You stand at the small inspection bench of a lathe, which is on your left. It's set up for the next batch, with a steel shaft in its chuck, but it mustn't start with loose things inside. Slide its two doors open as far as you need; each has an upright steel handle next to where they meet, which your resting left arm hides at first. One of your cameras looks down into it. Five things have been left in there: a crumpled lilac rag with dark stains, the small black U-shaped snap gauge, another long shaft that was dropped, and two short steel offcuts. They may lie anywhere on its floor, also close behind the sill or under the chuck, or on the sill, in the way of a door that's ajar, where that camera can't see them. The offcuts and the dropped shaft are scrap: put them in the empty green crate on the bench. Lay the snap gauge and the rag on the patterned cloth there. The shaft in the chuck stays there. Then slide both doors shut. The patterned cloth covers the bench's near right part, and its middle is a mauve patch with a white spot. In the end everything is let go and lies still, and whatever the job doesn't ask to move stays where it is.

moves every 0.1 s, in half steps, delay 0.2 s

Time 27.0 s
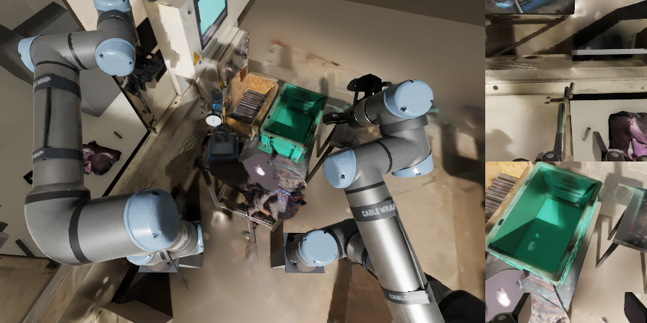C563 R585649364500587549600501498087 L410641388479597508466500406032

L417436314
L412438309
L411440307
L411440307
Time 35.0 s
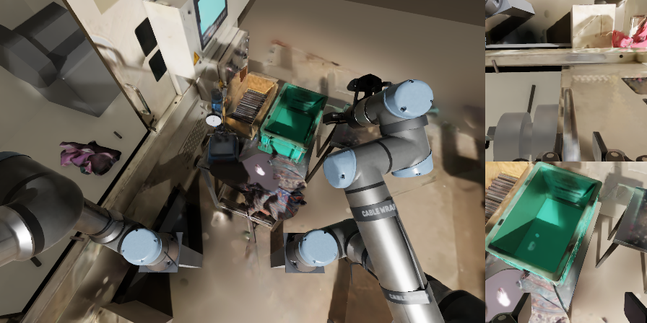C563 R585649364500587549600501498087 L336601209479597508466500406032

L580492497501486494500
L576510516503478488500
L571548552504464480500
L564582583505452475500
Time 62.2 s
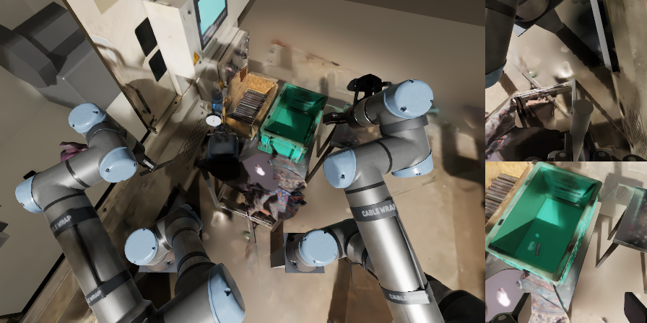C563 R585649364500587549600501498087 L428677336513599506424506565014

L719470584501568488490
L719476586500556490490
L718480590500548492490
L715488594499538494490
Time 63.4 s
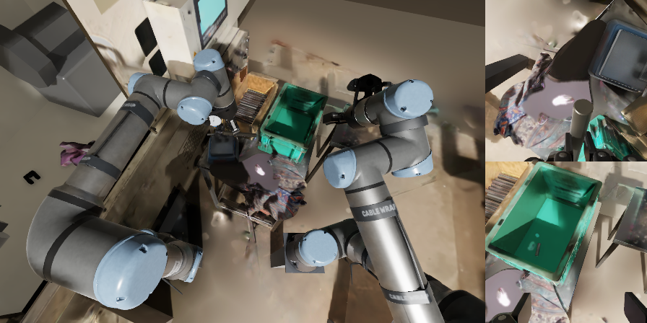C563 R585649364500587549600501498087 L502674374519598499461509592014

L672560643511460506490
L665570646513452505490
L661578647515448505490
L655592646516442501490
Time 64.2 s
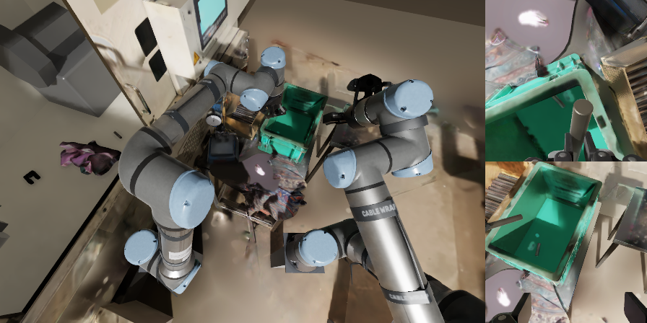C563 R585649364500587549600501498087 L541691409513598516429498570015

L631652612519434490490
L622666600519438488490
L616676590517440485490
L595676572515450487490
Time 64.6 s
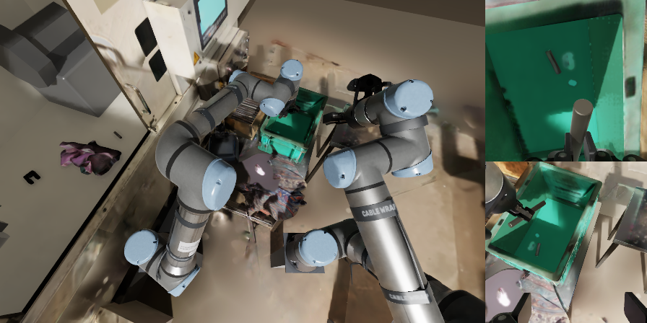C563 R585649364500587549600501498087 L557708424510596526412496548015

L576672555513458488490
L553648538508470491490
L536624524506480493490
L522594513503488497490
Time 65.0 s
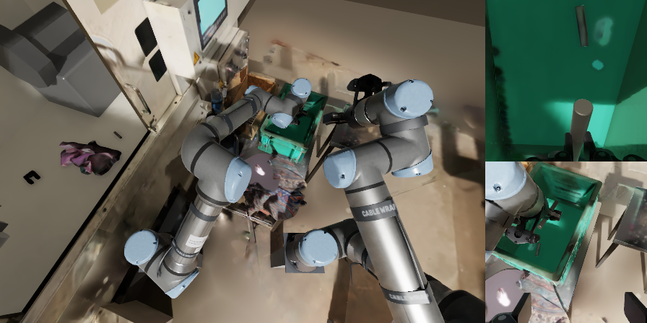C563 R585649364500587549600501498087 L568728433509594534404499529015

L513572507502494498490
L508554502
L504544501
L502532498500500500519
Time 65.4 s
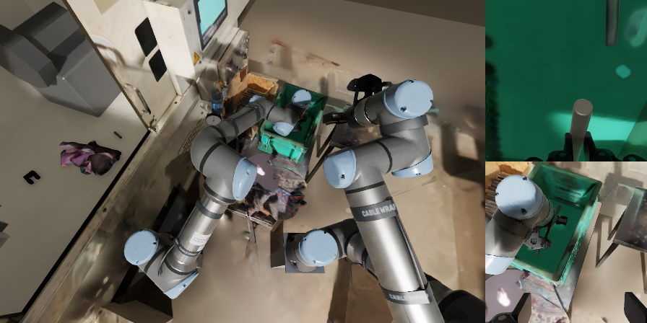C563 R585649364500587549600501498087 L570739435509593536403500524015

L501524496500500500519
L501516496500500500519
L501510496500500500519
L499508496498500500514
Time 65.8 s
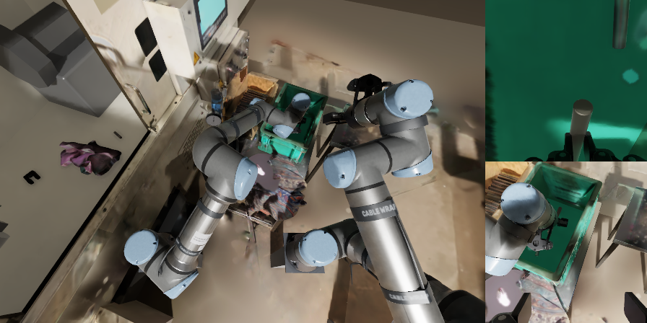C563 R585649364500587549600501498087 L570742435509593537403500524018

L499508496
L499506496
L501504496
L500504498
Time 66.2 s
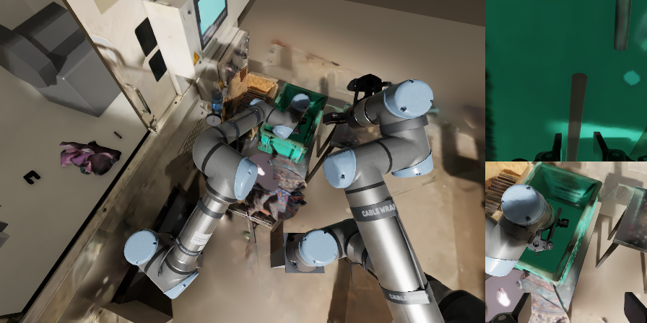C563 R585649364500587549600501498087 L570743435509593536403500524033

hold
hold
hold
hold
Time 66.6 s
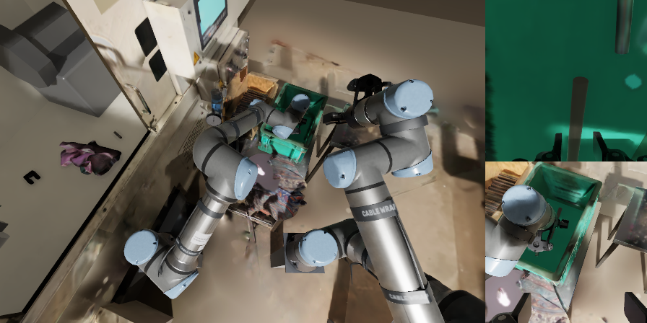C563 R585649364500587549600501498087 L570744435509593536403500524033

L500496502
L500496502
L500496502
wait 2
L500484500
L500474500
L497440497
L495408493
L487366485502494498500
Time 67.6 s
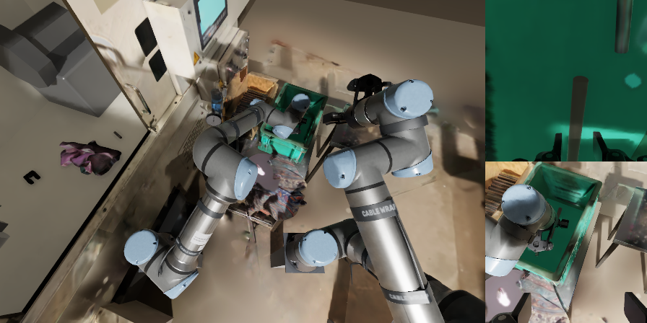C563 R585649364500587549600501498087 L570741435509593536403501524033

L478332477503492497500
L466308466504486493500
L456294456502484490500
L442294445503482488500
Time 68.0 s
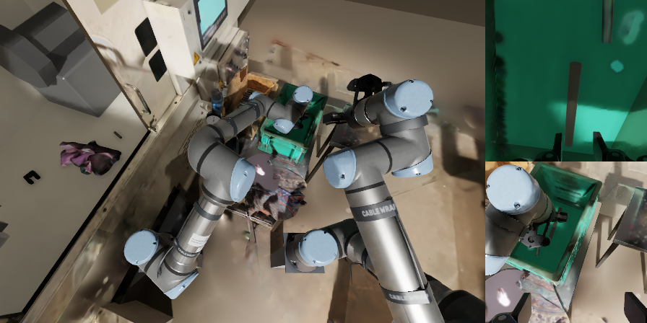C563 R585649364500587549600501498087 L569725433510592537402501522033

L431292440503480488500
L419298431503480488500
L409304427503480488500
L392314423502482490500
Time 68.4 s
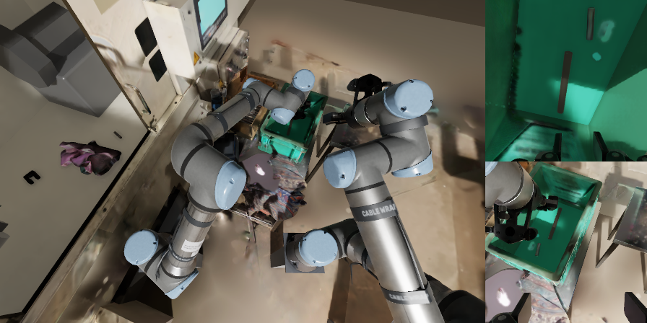C563 R585649364500587549600501498087 L562700427511591539401506514033

L380322423502484492500
L359340424503486497500
L342354425502490498500
L322380433501494504500
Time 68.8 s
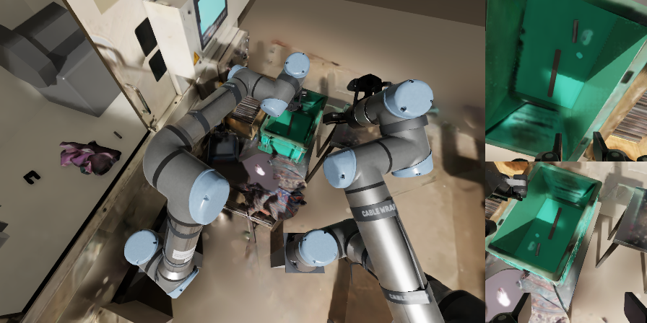C563 R585649364500587549600501498087 L549677419512590541401510507033

L309400438500498508500
L295424445497502512500
L285442452497504514500
L281460455497504514506
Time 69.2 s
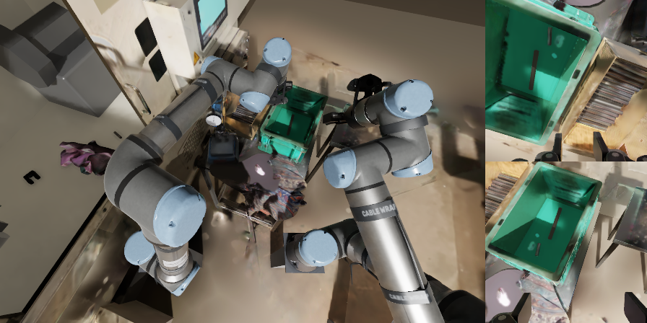C563 R585649364500587549600501498087 L528662411509590542400508505033

L276472456495502513506
L274480455493498513510
L275486453494494511510
L276492449492490510510
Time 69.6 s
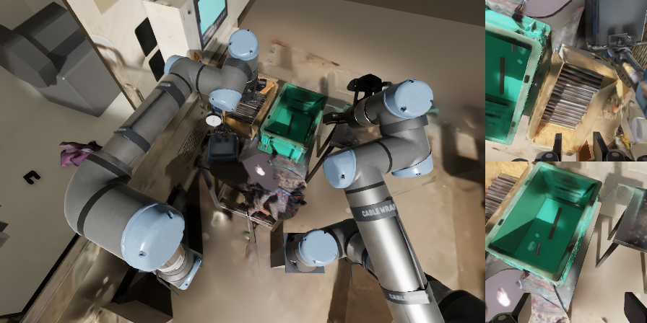C563 R585649364500587549600501498087 L501657406504591541400502506037

L276496448492486509508
L276504446490482506509
L277508444489478506508
L277516442487474503509
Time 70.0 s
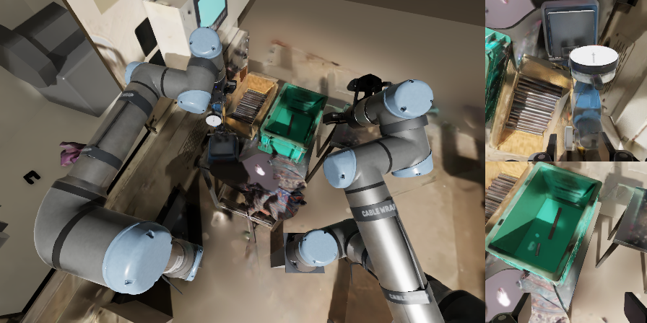C563 R585649364500587549600501498087 L473655401499592538400498501046

L277520442485470503508
L277526442484468501509
L280530440484464501508
L280534440482462498509
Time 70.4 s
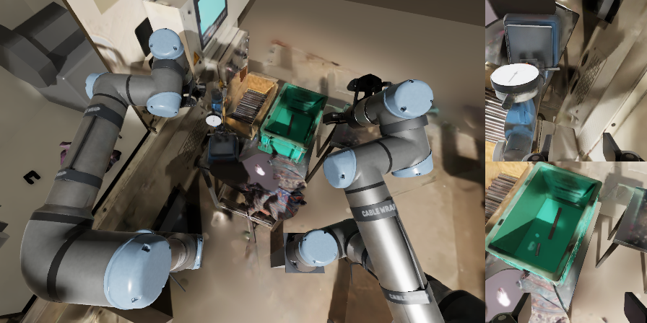C563 R585649364500587549600501498087 L446657395493594533401496490054

L282536439482462498507
L282540439480460496509
L282542437480460496508
L282544437479460493509
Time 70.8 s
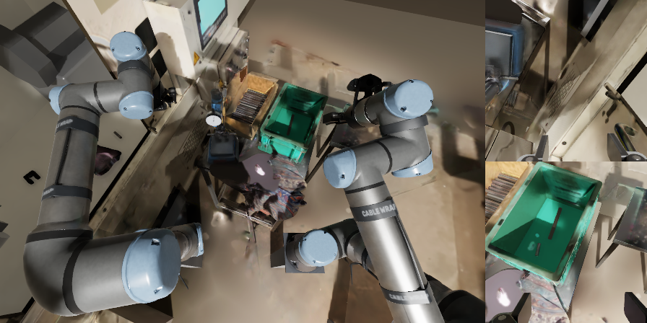C563 R585649364500587549600501498087 L419660388489596525403495475061

L282544437479458493508
L285546435479458491509
L285548435480460489508
L285548435480460489509
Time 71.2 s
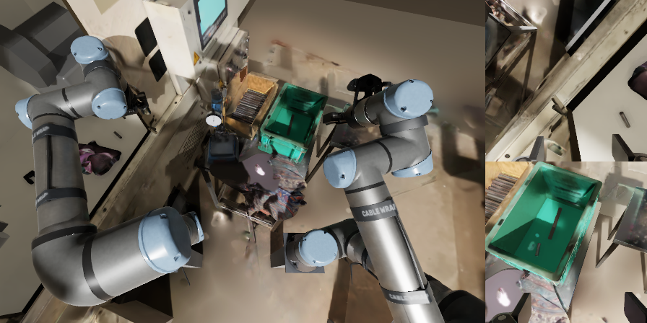C563 R585649364500587549600501498087 L393665381488598515409495459069

L285548435480462488507
L285550433480464488505
L286550431480464488500
L286552431483468486500
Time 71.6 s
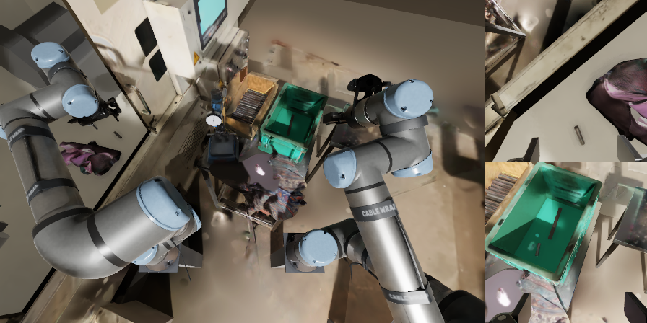C563 R585649364500587549600501498087 L367671374490599505417495445077

L286552429483468486500
L288554432485472486500
L288556432485474484500
L287556434489476485500
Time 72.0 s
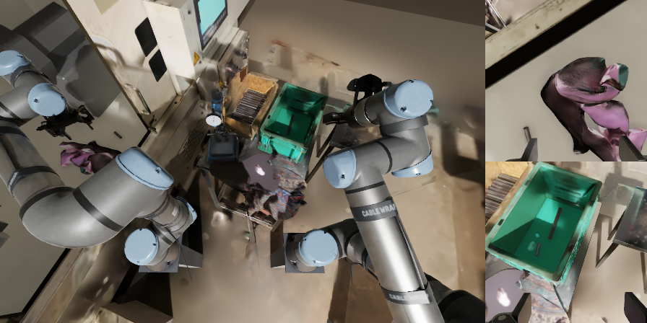C563 R585649364500587549600501498087 L341677366496600496425494434078

L287556434491478486500
L287558436493480486500
L287558436494480489500
L287562436496482489500
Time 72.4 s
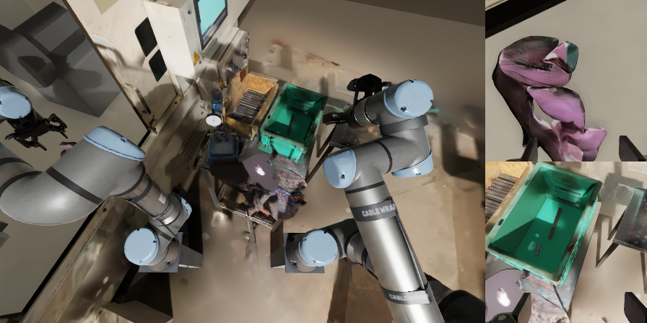C563 R585649364500587549600501498087 L315683358502600492431495428078

L287564436500484490500
L297574436502486492500
L305584435504486493500
L344598444503488495500
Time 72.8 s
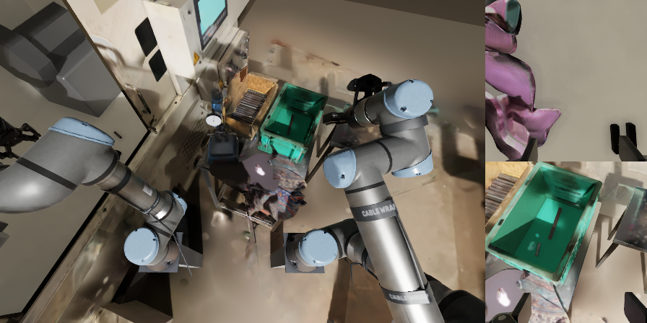C563 R585649364500587549600501498087 L289690351507599491437497423078

L380608451503492495500
L426600466501494496500
L458588477
L480562488
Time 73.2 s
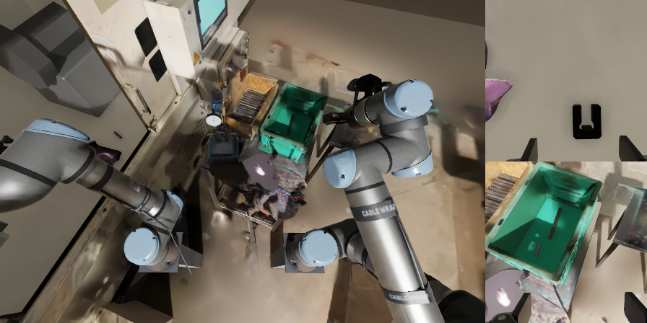C563 R585649364500587549600501498087 L271701344509599492440500420078

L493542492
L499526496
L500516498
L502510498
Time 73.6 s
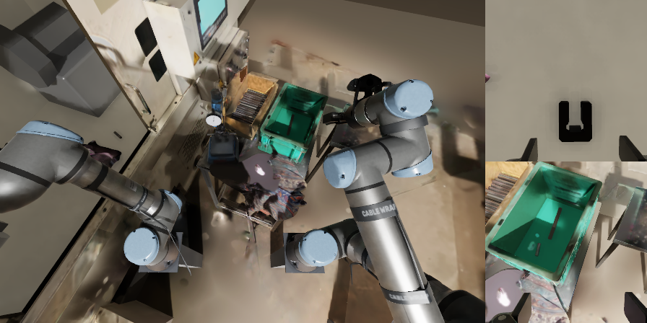C563 R585649364500587549600501498087 L269708343510599493441500419078

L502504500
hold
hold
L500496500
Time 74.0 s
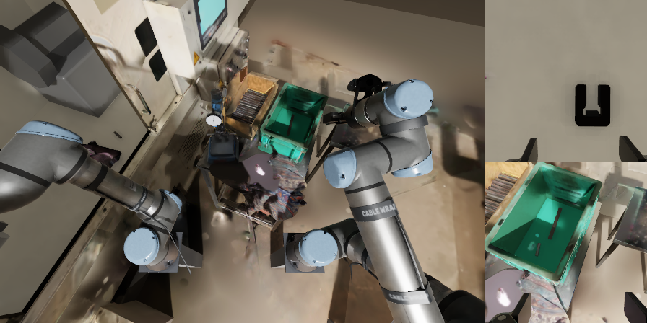C563 R585649364500587549600501498087 L269710342510599492441500419078

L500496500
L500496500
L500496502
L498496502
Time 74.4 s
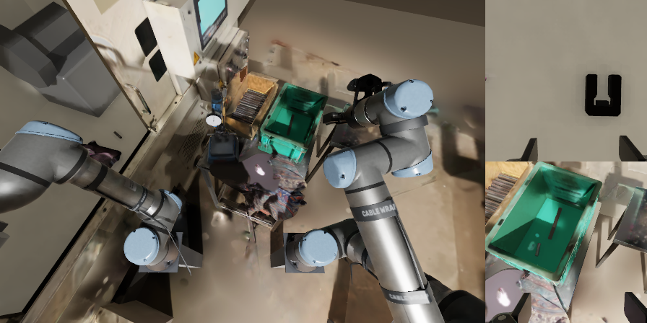C563 R585649364500587549600501498087 L269709342511599492441500419078

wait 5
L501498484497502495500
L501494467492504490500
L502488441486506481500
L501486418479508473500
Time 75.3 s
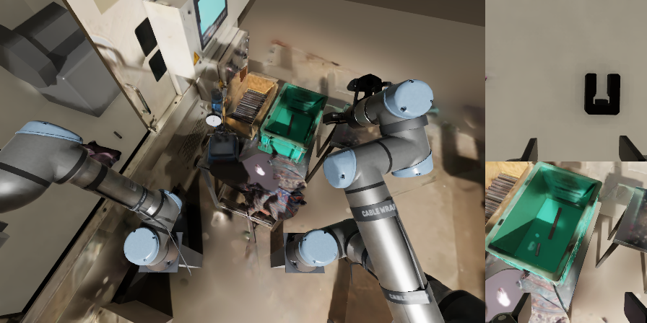C563 R585649364500587549600501498087 L269709342511599492440500420078

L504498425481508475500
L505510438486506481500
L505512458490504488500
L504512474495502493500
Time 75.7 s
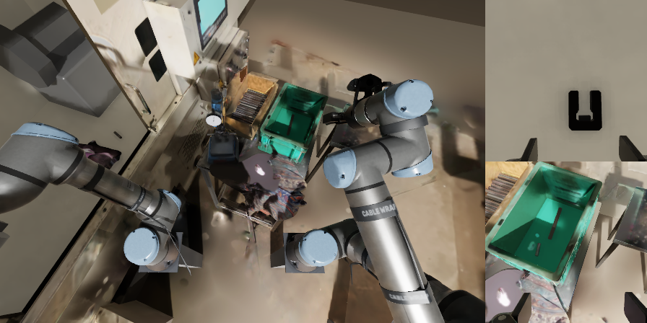C563 R585649364500587549600501498087 L269707334520597484438500422078

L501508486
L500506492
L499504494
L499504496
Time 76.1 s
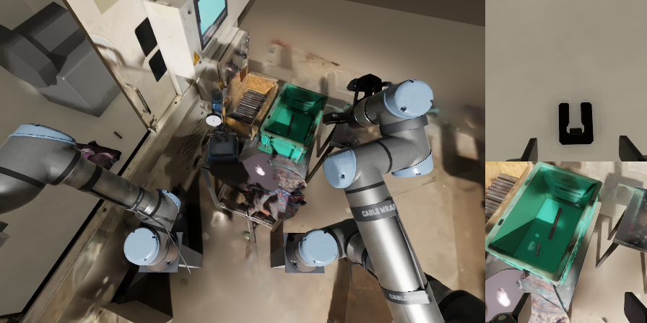C563 R585649364500587549600501498087 L270709331522596482437500422078

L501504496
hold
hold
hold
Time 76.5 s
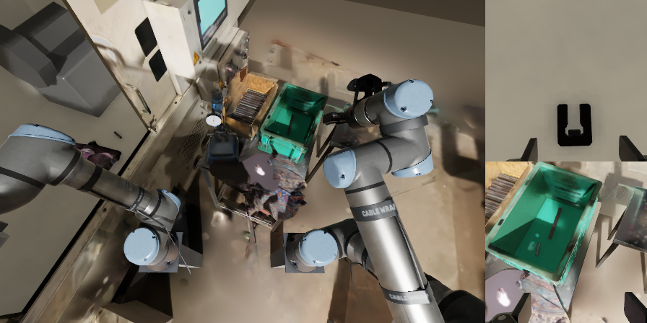C563 R585649364500587549600501498087 L269709330523596482437500422078

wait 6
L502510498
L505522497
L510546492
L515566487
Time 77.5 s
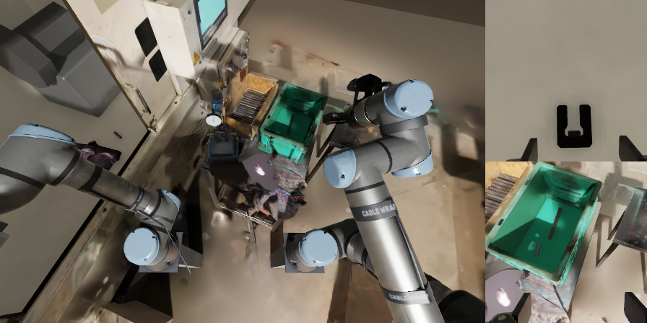C563 R585649364500587549600501498087 L270710330523596482437500422078

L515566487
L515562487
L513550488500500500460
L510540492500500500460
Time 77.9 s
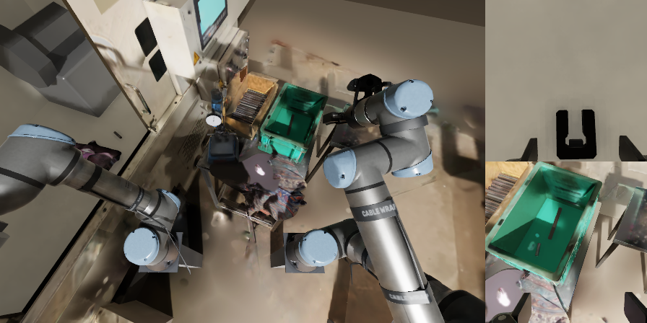C563 R585649364500587549600501498087 L271717329523596482437500422078

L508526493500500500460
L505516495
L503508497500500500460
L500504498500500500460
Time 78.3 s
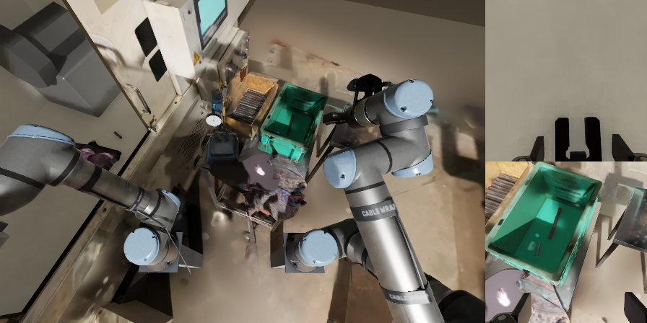C563 R585649364500587549600501498087 L273722328523596482437500422052

L500502498500500500460
L500502498500500500460
L500502498500500500460
L498488500
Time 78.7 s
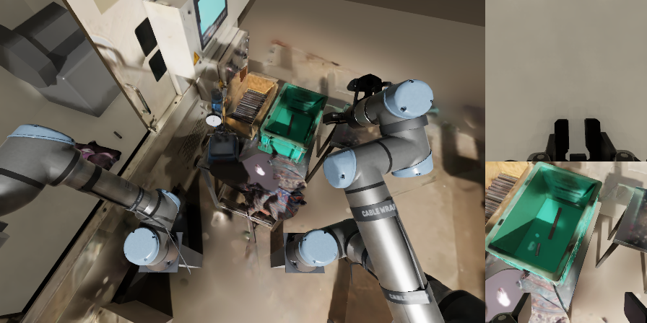C563 R585649364500587549600501498087 L273722328523596482437500422044

L496476501
L505448505500504498490
L512424509500508500490
L551412509500520498490
L588408511498530498490
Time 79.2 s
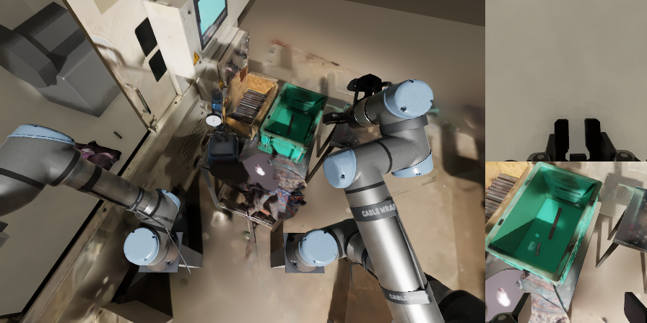C563 R585649364500587549600501498087 L273719328523596482437501423044

L634418506498544498490
L671432502499554496490
L697444499501562496490
L711452497500566498490
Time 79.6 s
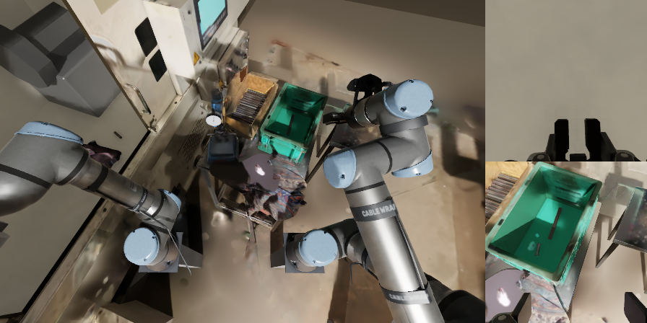C563 R585649364500587549600501498087 L284709329521595478427501432044

L717460498502570500490
L721464499502574502490
L723470501503580503490
L722474505503584505490
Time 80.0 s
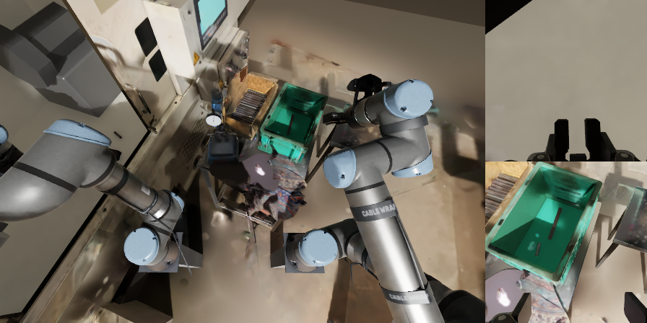C563 R585649364500587549600501498087 L310703329515595474411502455044

L723480509505590505490
L722486515505596505490
L719494521505602505490
L716500524505606503490
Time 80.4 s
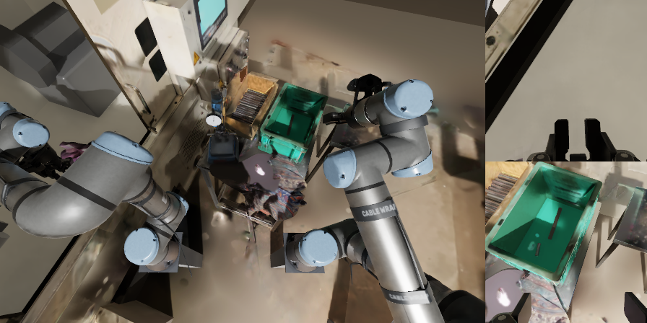C563 R585649364500587549600501498087 L337699330504596472401501489044

L707508528503608503490
L700514531503610503490
L691520533504610501490
L683522533502612500490
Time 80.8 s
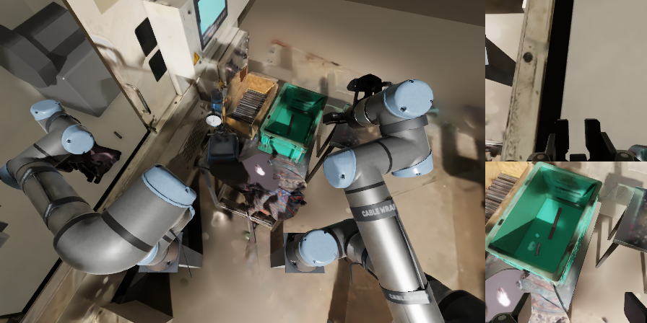C563 R585649364500587549600501498087 L362699333491596475405499533044

L677526534502612500490
L672528535500612500490
L671530535500612500490
L669532534500612500490
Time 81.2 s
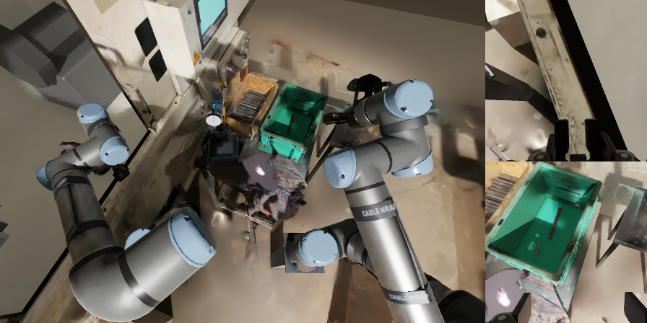C563 R585649364500587549600501498087 L384702338480597483430498572044

L667534532498612500490
L667536532498612500490
L669538532498612502490
L669540530498612502490
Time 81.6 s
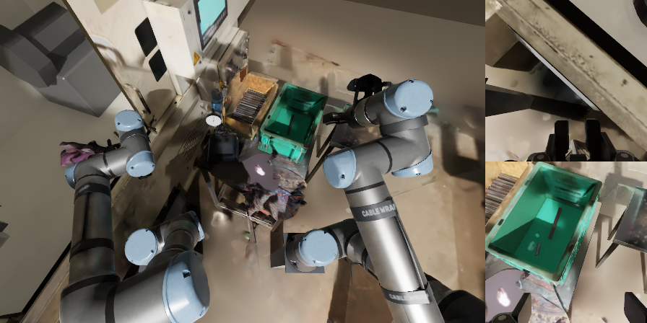C563 R585649364500587549600501498087 L404706342475597493470499595044

L672542529497612503490
L674544527495612505490
L677544526496612507490
L678546526496612509490
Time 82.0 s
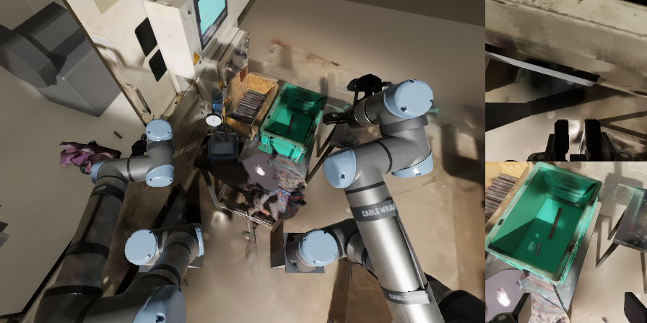C563 R585649364500587549600501498087 L425711346474596505517500599044

L687548526498612510490
L693552527497612512490
L700556529499608512490
L708560533500606510490
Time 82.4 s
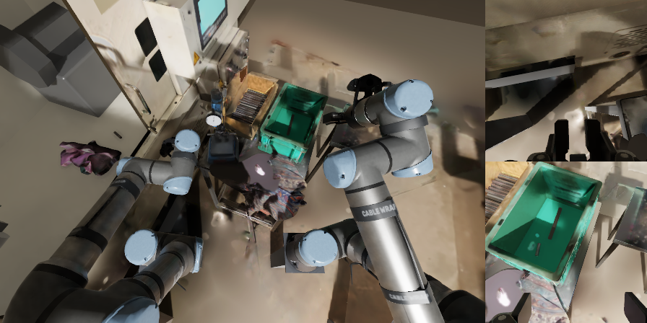C563 R585649364500587549600501498087 L446717350475596515559503580044

L712560542501600506490
L715564546502594502490
L711572556501584496490
L707580563500574492490
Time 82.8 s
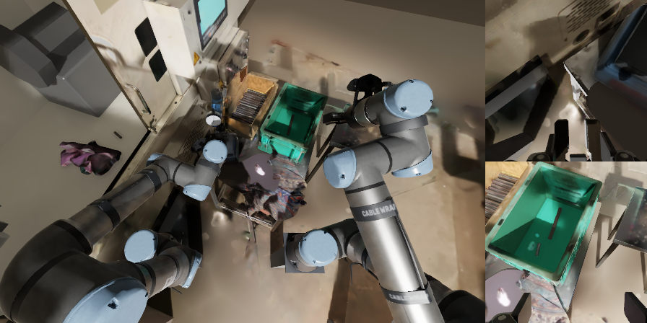C563 R585649364500587549600501498087 L471724354480595525588506548044

L679592563498560489490
L652602562499548487490
L608600550498534489490
L574596538499522494490
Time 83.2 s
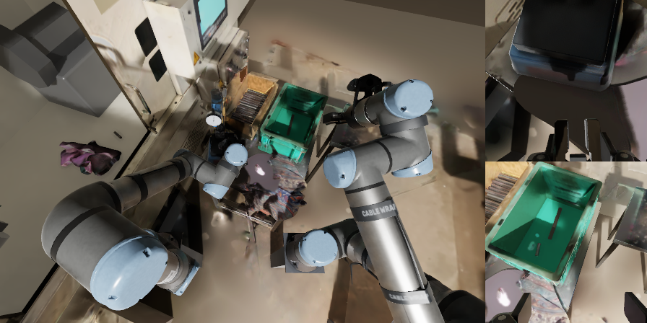C563 R585649364500587549600501498087 L494734362491595529598503520044

L544578526499514496490
L525564518498508498490
L514550511
L507540508
